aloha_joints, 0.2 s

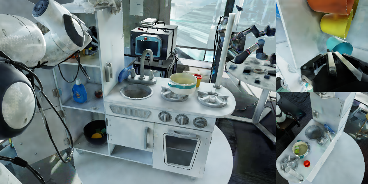R joints 5 -15 13 -117 -32 151 124, 630 193 211, 81 -1 -59, 58 10 81, 5. Camera -126 -337 486, 80 36 -49, 41 -91 0
[0.090, -0.255, 0.236, -2.034, -0.553, 2.642, 2.166, 0.06]

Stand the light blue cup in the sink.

[0.092, -0.264, 0.232, -2.043, -0.545, 2.640, 2.161, 0.00]
